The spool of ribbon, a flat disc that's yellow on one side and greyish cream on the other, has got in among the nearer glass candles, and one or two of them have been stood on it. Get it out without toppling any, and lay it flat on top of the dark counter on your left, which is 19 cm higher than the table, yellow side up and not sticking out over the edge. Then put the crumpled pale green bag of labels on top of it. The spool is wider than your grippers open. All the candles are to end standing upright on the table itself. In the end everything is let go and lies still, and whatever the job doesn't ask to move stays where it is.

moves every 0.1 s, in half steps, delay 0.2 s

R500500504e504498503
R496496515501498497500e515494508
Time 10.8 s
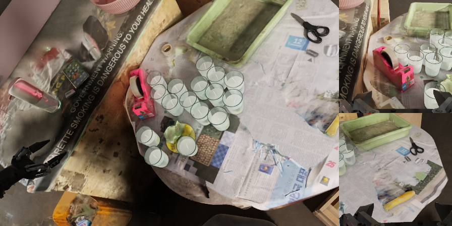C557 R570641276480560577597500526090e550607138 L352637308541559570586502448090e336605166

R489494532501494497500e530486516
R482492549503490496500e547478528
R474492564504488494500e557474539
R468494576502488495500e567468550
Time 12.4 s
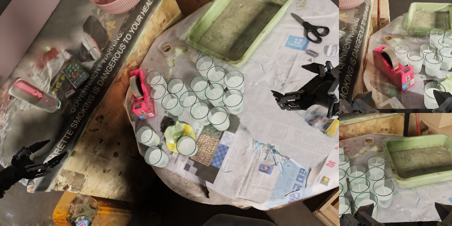C557 R510649334460560569584494554090e589586210 L352637308541559570586502448090e336605166

R342578491485488501500e462506654
R352580475485490496500e452512646
R362578463486492494500e440518636
R369574451486492494500e433522622
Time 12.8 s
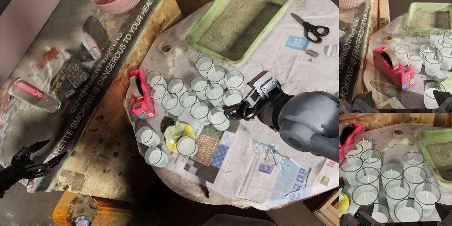C557 R474666333456568559580499561090e581587245 L352637308541559570586502448090e336605166

R382570442486492494500e429524609
R398564437488492493500e428524593
R413558436488492490500e428524580
R427550438489494492500e432522567
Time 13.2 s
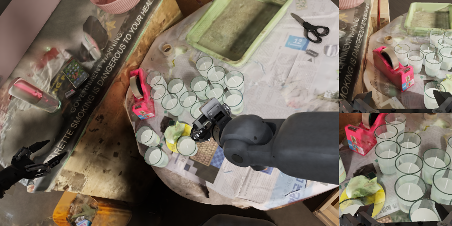C557 R453678324457574551577500564090e569590265 L352637308541559570586502448090e336605166

R440540447492494493500e441520551
R456532455494494492500e451516540
R468522467496496495500e462512527
R481514480e478508515
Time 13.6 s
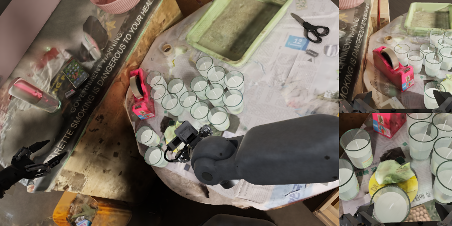C557 R440686312459580545574500568090e557594277 L352637308541559570586502448090e336605166

R496508493e492504506
R499504498
hold
hold
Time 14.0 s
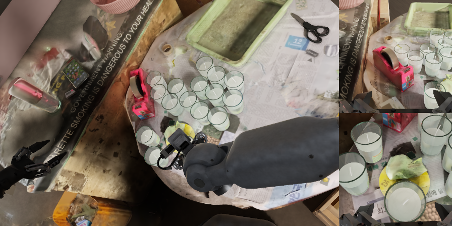C557 R438688310459580544573500568090e553596279 L352637308541559570586502448090e336605166

hold
R496524511e488512508
R486566527e469536515
R485580529e466544517
R495548516e479526508
R501512506
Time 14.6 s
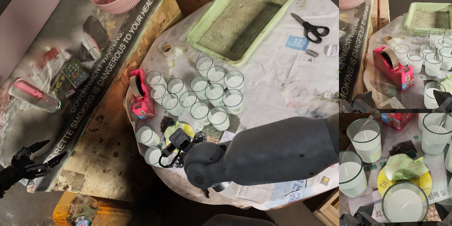C557 R436697314459580544573500568090e551599281 L352637308541559570586502448090e336605166

hold
hold
hold
R498500501500500500460
R498500501499500498460
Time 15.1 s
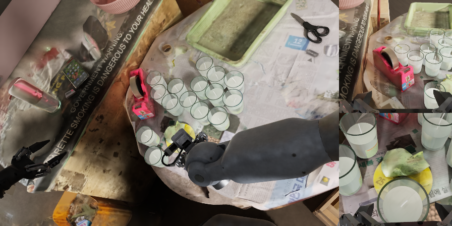C557 R436699314460580544574500568090e549601281 L352637308541559570586502448090e336605166

R498500501500500500460
R501500502500500500460
R500500500500500500460
R500500500500500500460
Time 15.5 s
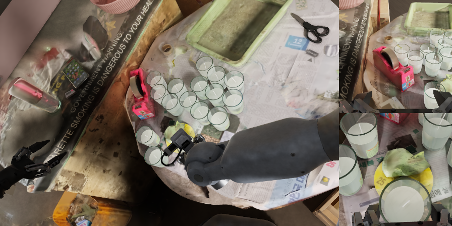C557 R436699314460581543573500568068e549601282 L352637308541559570586502448090e336605166

R504484500495500494490
R506468499488500490490
R511452499488496490490e486422516
R521448497488494488490e490406512
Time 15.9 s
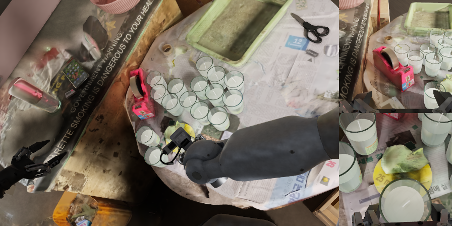C557 R438698313464585539574500568068e548596282 L352637308541559570586502448090e336605166

R532456493490492485490
R530462489490492489490
R514476493494496496490
R502486504e494472501
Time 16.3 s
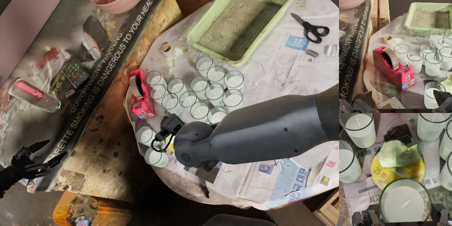C557 R443689311470591529570501571068e547584284 L352637308541559570586502448090e336605166

R497496499e491480504
hold
hold
R496498497
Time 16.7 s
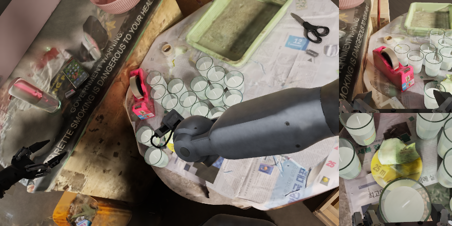C557 R444688312470591529571500571068e548580283 L352637308541559570586502448090e336605166

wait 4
R525506506501502497490e512492492
R588520517503508496490e546476466
R667536523504516494490e586462431
R710544506502522495490e606456403
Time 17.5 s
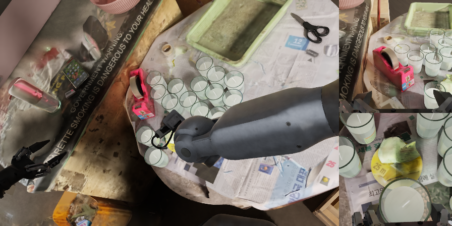C557 R449689313470591530571500570068e553577279 L352637308541559570586502448090e336605166

R698540476497522499490e601462393
R657532456495518503490e580474400
R593520463495512504490e549486431
R537508480e519494471
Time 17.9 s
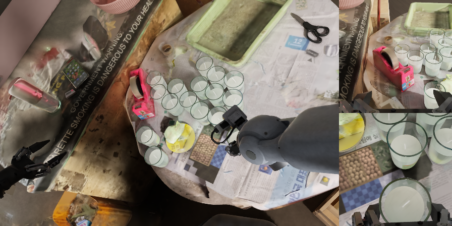C557 R487696311476591534581500559068e568571263 L352637308541559570586502448090e336605166

R508502494
hold
hold
hold
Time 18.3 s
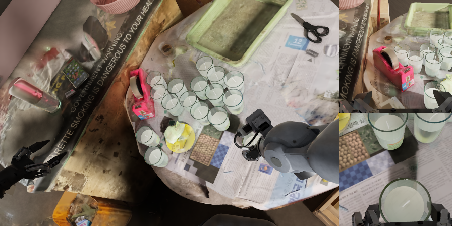C557 R492697309475591534582501557068e573569257 L352637308541559570586502448090e336605166

hold
R504508500501500497490
R505514502
R502518499
R503516501
R503510501500500500523
R504504503500500500523
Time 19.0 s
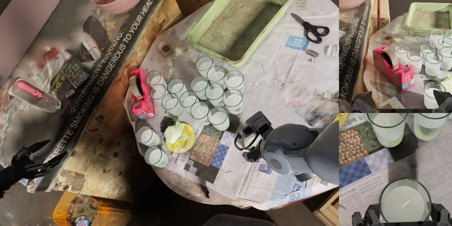C557 R492700308476591534582500557069e573570258 L352637308541559570586502448090e336605166

R503502501499500498520
R503502501499500498508
hold
hold
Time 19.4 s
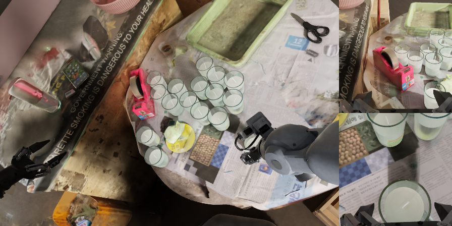C557 R492700309476591534582500558090e573570257 L352637308541559570586502448090e336605166

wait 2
R503480496
R505458493
R514432487503498501500
R522420480501496502500
R540414476502488504500
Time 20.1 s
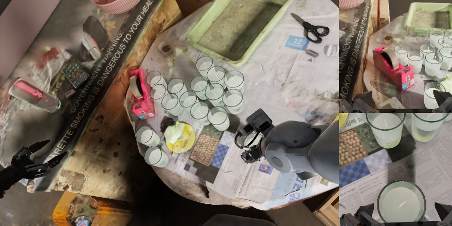C557 R494692308476591534581500558090e576567251 L352637308541559570586502448090e336605166

R553412476506482504500
R562412476505484502500e530460365
R558412474504484505500e516466370
R565412477505482502500
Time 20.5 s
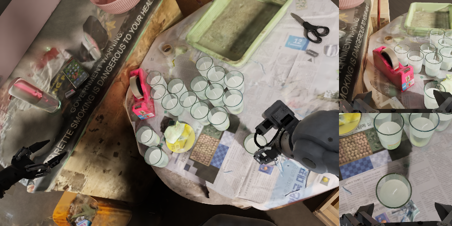C557 R503675302470590532574501567090e583562227 L352637308541559570586502448090e336605166

R565414477504484503500
R560412482506484504500
R562410485507486505500e478458410
R554426487504488505500e457404445
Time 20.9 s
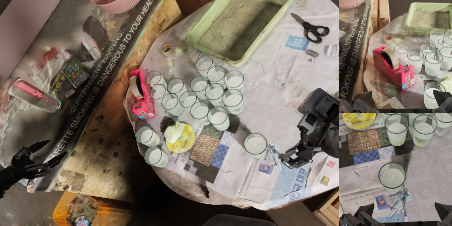C557 R516657296464589529563500577090e585558204 L352637308541559570586502448090e336605166

R558442487504492498500
R531472491
R513492500e487478497
Re494484505
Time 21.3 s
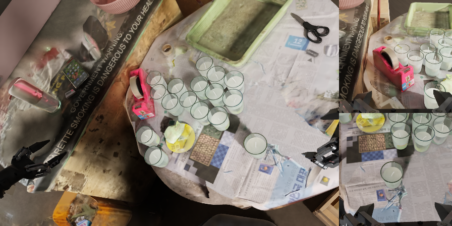C557 R525644294460587529558499582090e580550193 L352637308541559570586502448090e336605166

R502504499
hold
hold
hold
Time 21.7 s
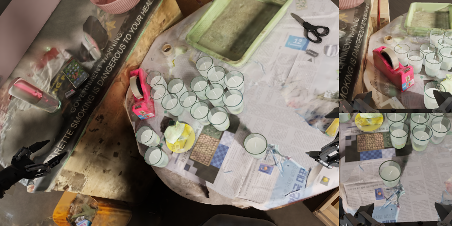C557 R525645294460587529558499582090e579548192 L352637308541559570586502448090e336605166

L504500505e497500504
L516500514501504497500e487500515
L536500529501510493500e473498531
L554502542500512491500e461496548
L569504551500514491500e452494561
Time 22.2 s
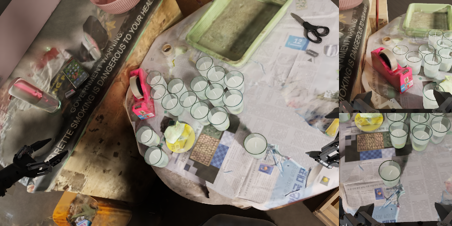C557 R525645294460587529558499582090e579547193 L357637312545557568584500445090e332605171

L585506556499518489500e447492577
L600510558497520488500e442488595
L610514557493522490500e442482609
L621520552491524491500e446474622
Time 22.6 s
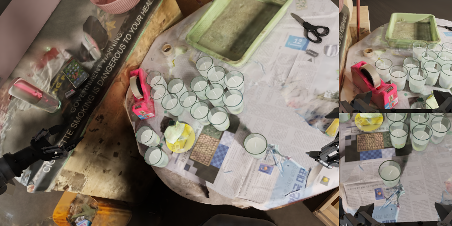C557 R525645294460587529558499582090e579547193 L372638322556554563577494437090e323603185

L627528545488524493500e453466632
L627540536485522496500e464460640
L624548526483520502500e477452647
L618558513481520507500e491446649
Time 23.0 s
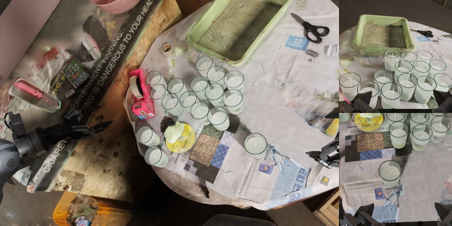C557 R525645294460587529558499582090e579547193 L398643332568556548565484426090e314596211

L609566504479518512500e505440651
L592574497479516517500e521434648
L577582489479514521500e536430641
L553584490482510527500e548424630
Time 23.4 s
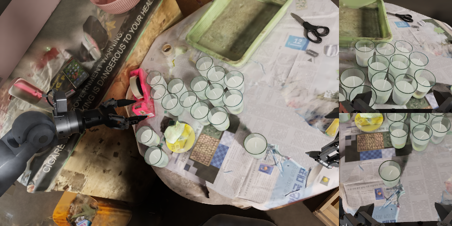C557 R525645294460587529558499582090e579547193 L421656333568566531557478421090e315584241

L534582488486508531500e559424620
L513580489487508533500e568426607
L496574491490506534500e573430594
L479566499495502536500e576434578
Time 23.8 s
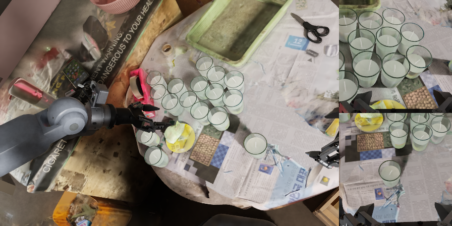C557 R525645294460587529558499582090e579547193 L429675331552584517557481420090e328568268

L471556501496502533500e575440566
L465544506499502530500e570448552
L463534511502500528500e562456541
L467524510503500523500e553466530
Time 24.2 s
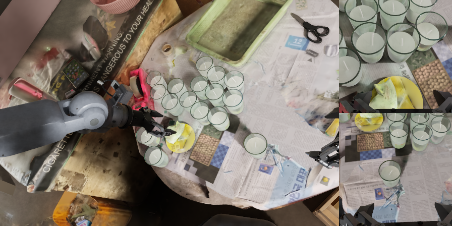C557 R525645294460587529558499582090e579547193 L424685331534593515559491420090e340557280

L475514508501500515500e539474521
L484508508500500509500e523484511
L492502506e509494505
L496500502
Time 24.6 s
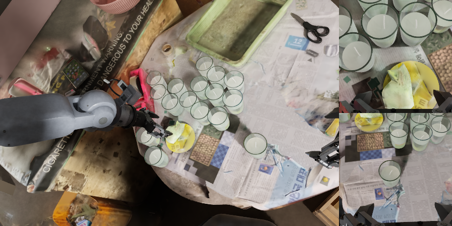C557 R525645294460587529558499582090e579547193 L419688333523596516560499420090e348552286

hold
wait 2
L497526508498496505500e519510520
L497582517491488513500e562540563
L511628513485486519500e598572590
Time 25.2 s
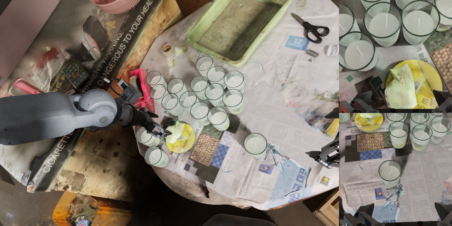C557 R525645294460587529558499582090e579547193 L419692334519597515562500422090e355555291

L518614505487490515500e584572572
L512558501495496507500e541540533
L504514503
hold
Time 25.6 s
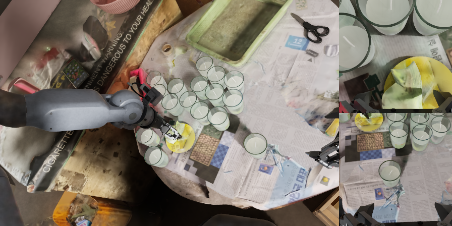C557 R525645294460587529558499582090e579547193 L420710335510599509567500425090e364562300

hold
hold
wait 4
L500502500500500500460
L500502500500500500460
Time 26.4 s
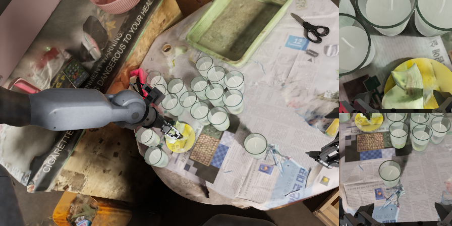C557 R525645294460587529558499582090e579547193 L421709335510599510567500425090e365563301

L499500498499500498460
L500500500499500498460
L500500500500500500460
L498500501500500500460
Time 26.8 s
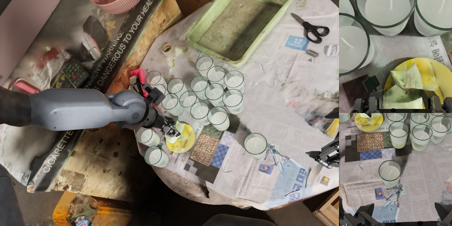C557 R525645294460587529558499582090e579547193 L421709335511599509567500425055e365563301

L500500500500500500460
L505480496
L509460491
L522452482499486498490e521448492
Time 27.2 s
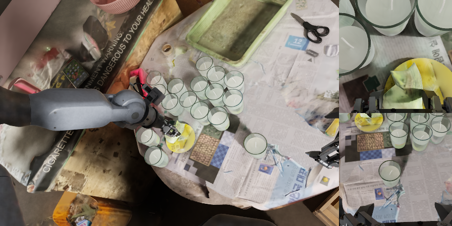C557 R525645294460587529558499582090e579547193 L421709334510599509567500425055e366561300

L531456472499470498490e530450494
L529462464501468502490
L533464457501468502490
L527478473500484500490
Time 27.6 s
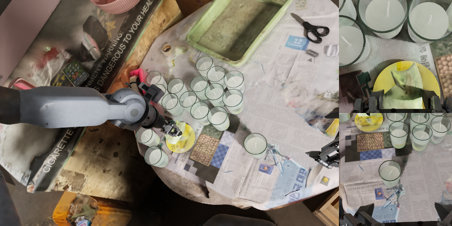C557 R525645294460587529558499582090e579547193 L425700330509599510579500439055e368555299

L512490492
hold
Le508492498
Le509492500
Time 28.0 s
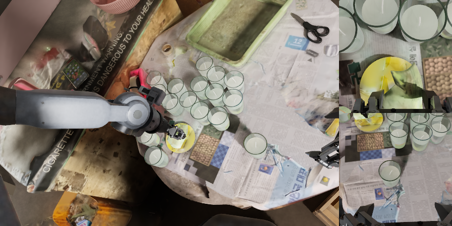C557 R525645294460587529558499582090e579547193 L429697326508599511584499445055e370552298

hold
hold
hold
L519508497e513510509
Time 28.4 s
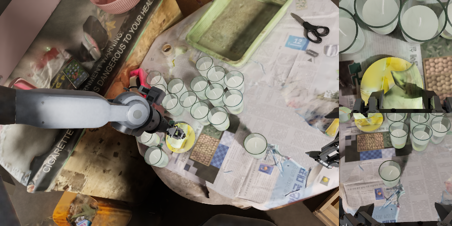C557 R525645294460587529558499582090e579547193 L428697326508599511583500445055e372553300

L567528483503502501490e539538530
L621548456e569576551
L654556418e584600552
L646548406e578602542
L600532422494500496490e554574525
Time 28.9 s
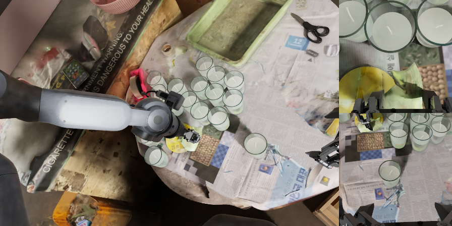C557 R525645294460587529558499582090e579547193 L448704320506599514583502445055e380562305

L544514463e522534509
L511502495
hold
hold
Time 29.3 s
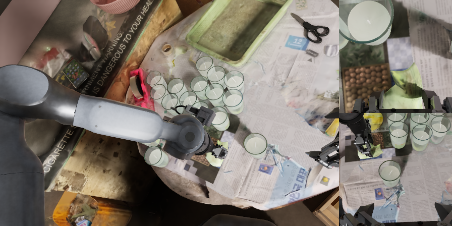C557 R525645294460587529558499582090e579547193 L460708310508599511583500445055e389573309

hold
L502510499
L502518499503500501490
L502518499e486542503
L498518496e477546503
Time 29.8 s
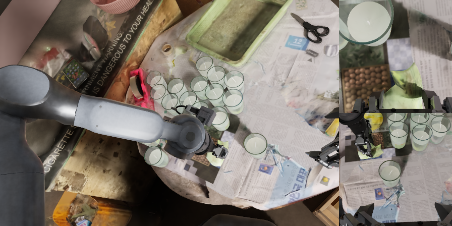C557 R525645294460587529558499582090e579547193 L461710310508599512584500445055e388575309

L501510497497498499531
L502502499499500498531
L501500502500500500526
L500500500500500500509
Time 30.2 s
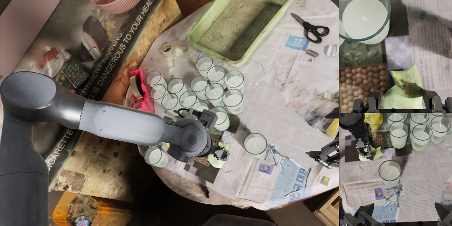C557 R525645294460587529558499582090e579547193 L461712310508599512584500445080e387580310

hold
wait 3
L500476500
L500452500
L493436512502496499500
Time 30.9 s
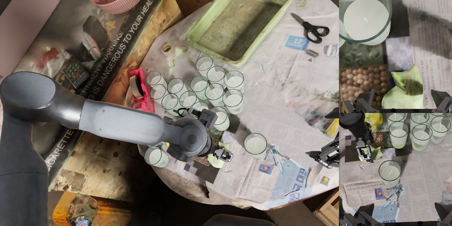C557 R525645294460587529558499582090e579547193 L460711309507599511584500445084e385579309

L482434518504492498500e447480488
L459436534508484498492e423486480
L445438543509478496492
L432436551511472495487
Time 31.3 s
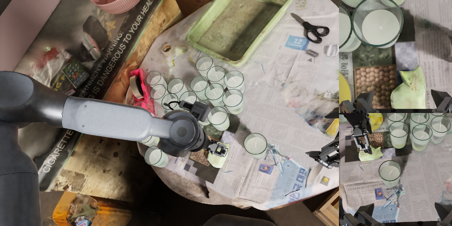C557 R525645294460587529558499582090e579547193 L456698313507599515587501450083e376573306

L425432557512470497491
L423430556512470497487
L424430558513470496491e410494448
L423432556512470497487e414504447
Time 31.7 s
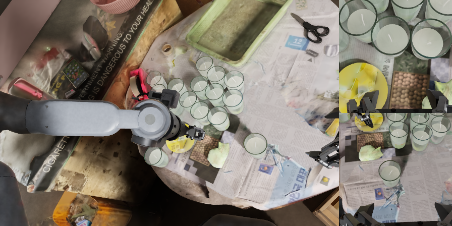C557 R525645294460587529558499582090e579547193 L441685324506597524595502469068e359569299

L428434553511472495491
L441440547511476495490
L449450541509478496494
L473472522505488497500
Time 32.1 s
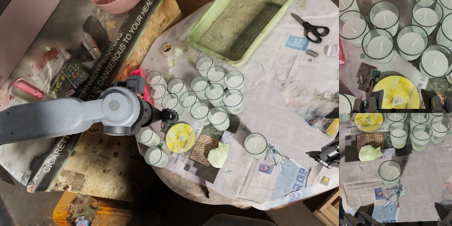C557 R525645294460587529558499582090e579547193 L426672335503595532599501489054e345567290

L491488509e490510494
Le496510500
hold
hold
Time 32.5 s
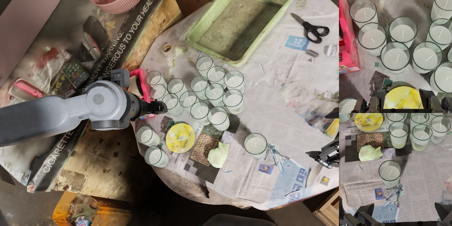C557 R525645294460587529558499582090e579547193 L423668337502594535600500495051e341567286

hold
L499524507496496500500e510510511
L501584524490486498500e528536535
L498652537486476498500e552570557
L487696533485470501500e563594560
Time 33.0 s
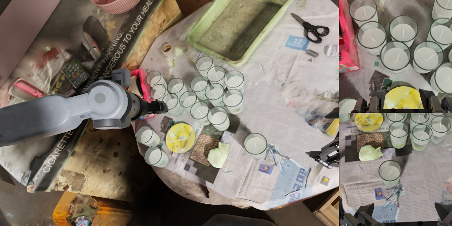C557 R525645294460587529558499582090e579547193 L424679341502595531600498501051e346574291

L481694520487472504500e560598549
L482638509491482504500e541574529
L490560503496492502500e516534510
L495512504
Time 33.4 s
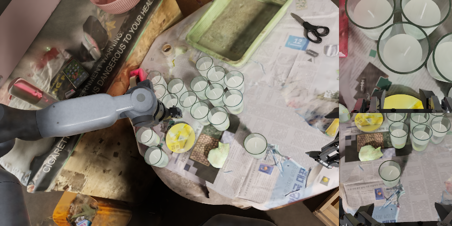C557 R525645294460587529558499582090e579547193 L421710344496597523599500516051e353586298

hold
hold
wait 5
L505506491
L507510483
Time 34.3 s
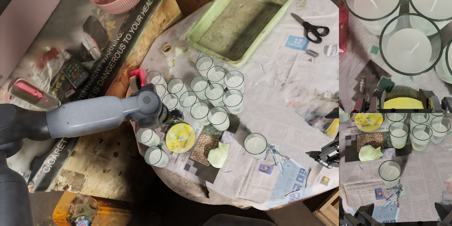C557 R525645294460587529558499582090e579547193 L421711344496597523599500517051e355589299

L508508471500498500500
L507504470
L506502468497498499500e490518494
L505502469497496499500e490518494
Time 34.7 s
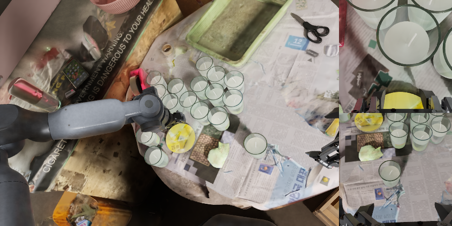C557 R525645294460587529558499582090e579547193 L423712341496597525598499518051e355590299

L506502471
L507502470498498501500
L506502468
L506502468497498499500
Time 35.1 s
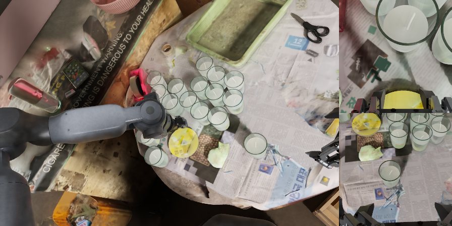C557 R525645294460587529558499582090e579547193 L424712336495597524598499521051e354592298

L508502467
L506500468
L505500469498502501500
L505502469
